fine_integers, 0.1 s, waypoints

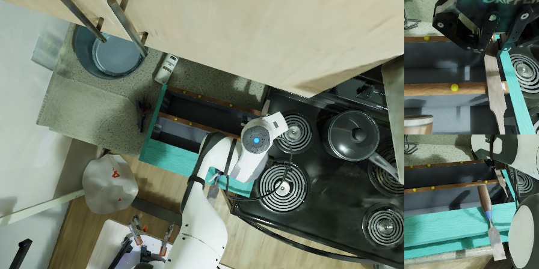R 742 -163 174, 24 -16 -96, 3 -99 17, 22. Camera 597 6 1172, 4 2 -100, 35 -94 0
74228,-16274,17438,29563,776,3536,2165

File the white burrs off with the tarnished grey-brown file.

76292,-16068,16915,29838,1069,3273,0
